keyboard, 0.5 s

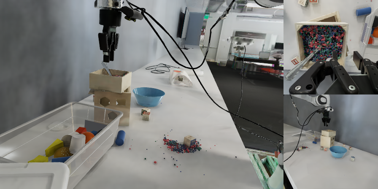R -115 100 728, -1 100 2, -21 2 -98, 39. Camera 363, 3 30 95, 100 -9 0

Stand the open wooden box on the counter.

> a8 f8 s1 x5
